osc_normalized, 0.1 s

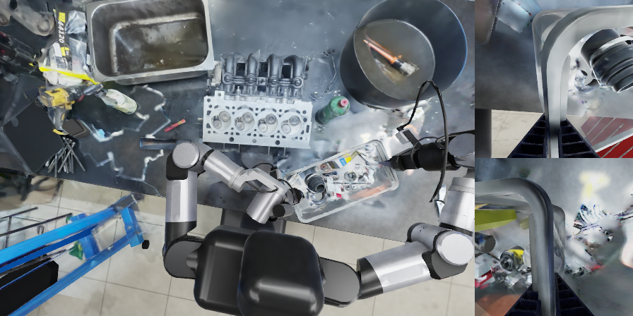R 374 -432 104, -6 37 -93, 48 -80 -35, 14. L 175 -119 107, -3 -42 -91, 49 -80 35, 12. Camera 281 62 1006, 2 6 -100, 16 -99 -6

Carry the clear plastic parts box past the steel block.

[-0.030, -0.008, 0.045, -0.002, 0.006, -0.028, 1.00, 0.008, 0.014, 0.046, -0.001, -0.003, -0.030, 1.00]
